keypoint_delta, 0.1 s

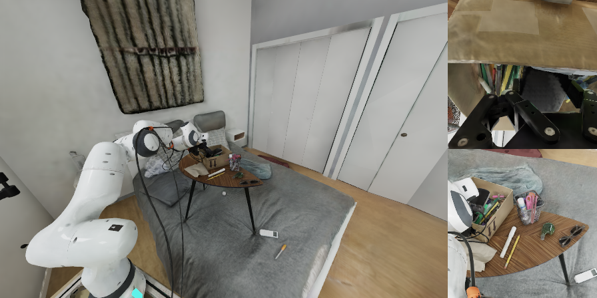R -116 535 1070, 44 83 33, -61 0 79, 65. Camera 614, 0 41 91, 100 1 0

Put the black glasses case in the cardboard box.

R504503497474502529522501467
